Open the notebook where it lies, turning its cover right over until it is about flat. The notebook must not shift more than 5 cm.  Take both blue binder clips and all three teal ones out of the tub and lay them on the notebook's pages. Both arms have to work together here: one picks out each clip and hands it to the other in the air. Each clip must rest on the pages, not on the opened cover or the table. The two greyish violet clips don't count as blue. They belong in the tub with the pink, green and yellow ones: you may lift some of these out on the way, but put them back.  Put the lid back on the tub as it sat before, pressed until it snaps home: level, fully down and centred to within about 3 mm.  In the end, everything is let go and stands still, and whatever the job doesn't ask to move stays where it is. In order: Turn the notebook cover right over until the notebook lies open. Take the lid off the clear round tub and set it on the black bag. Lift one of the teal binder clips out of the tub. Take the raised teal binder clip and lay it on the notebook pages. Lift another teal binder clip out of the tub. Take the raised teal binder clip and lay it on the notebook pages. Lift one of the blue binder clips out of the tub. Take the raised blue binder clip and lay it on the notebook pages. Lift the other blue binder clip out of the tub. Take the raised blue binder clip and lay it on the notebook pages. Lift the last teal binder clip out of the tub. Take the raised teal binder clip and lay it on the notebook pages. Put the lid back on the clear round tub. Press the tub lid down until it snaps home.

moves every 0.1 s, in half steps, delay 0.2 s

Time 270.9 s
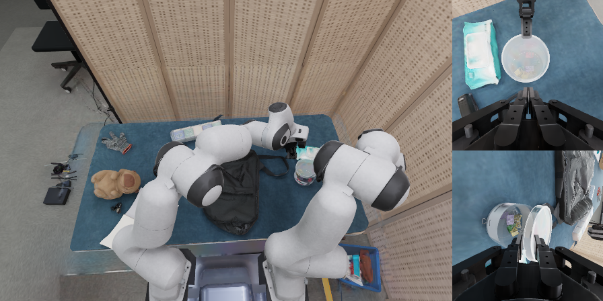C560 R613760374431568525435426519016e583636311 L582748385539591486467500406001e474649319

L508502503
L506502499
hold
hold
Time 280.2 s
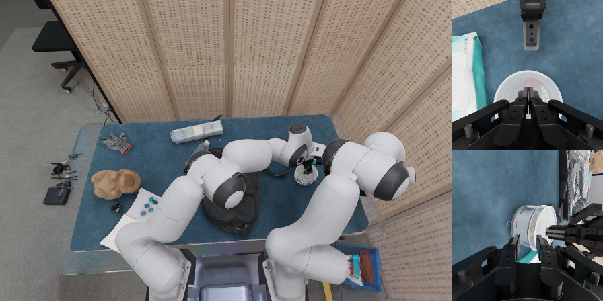C560 R625770369423558527445419518025e595648321 L607772377540591486467500406001e491670324

R507478497500500500532 L495438504502500501540
R503482495499500502523 L499450497499502502540
R502486494499500502514 L481460500499500502539
R503484495 L461466513499500502530
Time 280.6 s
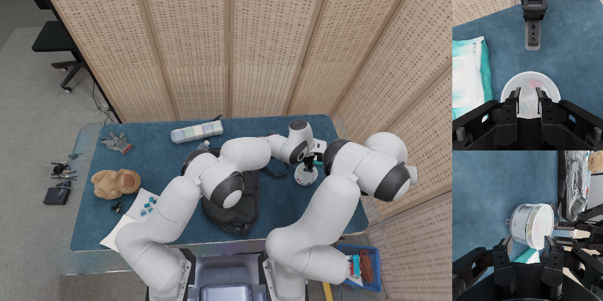C560 R627767369423558527445419518056e595647320 L606762377540591486467500406030e488666323

R505478496 L451444516500500500521
R505476496 L446444513500502500513
R503480495 L445464512500502500505
R503482495 L441478514
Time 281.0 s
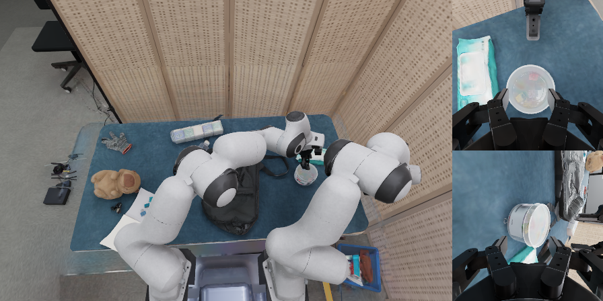C560 R628764369423558527445418518060e594646319 L598753381540591487467500406060e483659322

R500484496 L461480508
R500486496 L470480502
R500490496 L476484501
R500490496 L470482506
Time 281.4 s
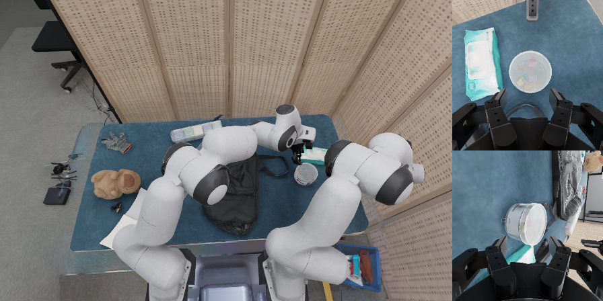C560 R628761369423558527445418518060e594645318 L589749384540591486467500406060e477653321

R500488496 L471484505
R500490496 L481488500
R500492496 L485492497
R499494497 L486492500
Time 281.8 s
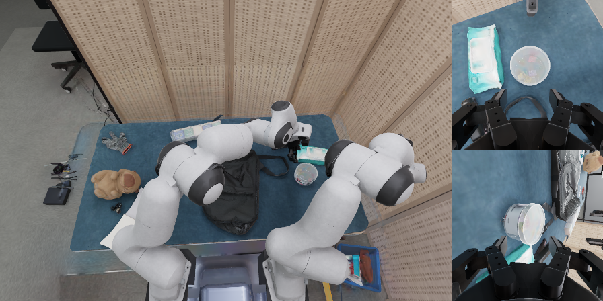C560 R629760368423558527445418518060e594645317 L584746386540591486467500406060e475650321

R499492497 L484492502
R499492497 L486492500
R500492496 L487492499
R500494496 L491494496
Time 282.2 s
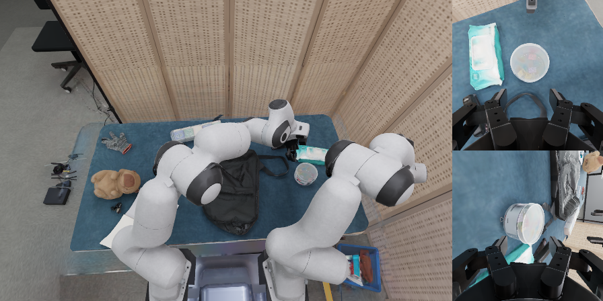C560 R629759368423558527445418518060e594644317 L582745387540591487467500406060e473649320

R499494497 L495496497
R499496497 L498500496
R499496497 L498500496
R499496497
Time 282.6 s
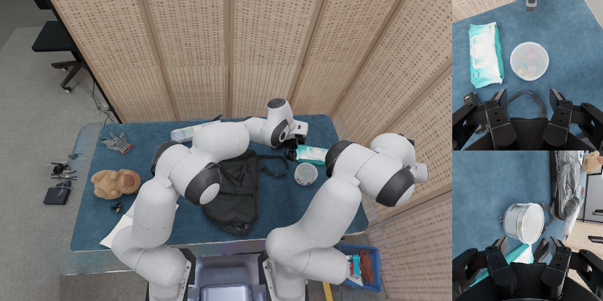C560 R629759368423558527445418518060e594644317 L581744386540591486467500406060e473648320

R499496497
R498498499
hold
hold
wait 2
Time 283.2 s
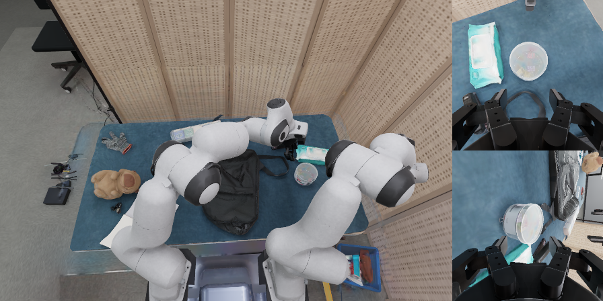C560 R629758368423558527445418518060e594644317 L581744386540591486467500406060e472648320

hold
hold
hold
hold
